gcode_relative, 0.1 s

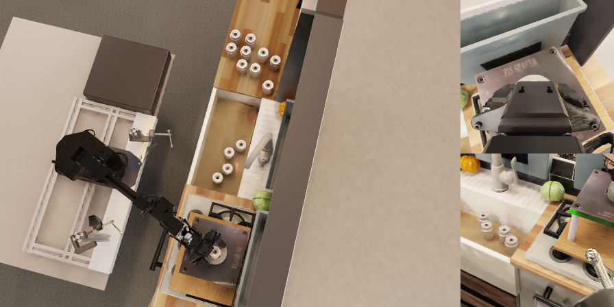R 362 -155 169, 58 -25 -78, -41 -91 -1, 49. Camera 399 -114 1241, -5 20 -98, 97 24 0

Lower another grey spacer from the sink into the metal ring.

G91 G1 X0.5 Y0.3 Z0.1 A0.3 B0.3 C0.0 S8.7
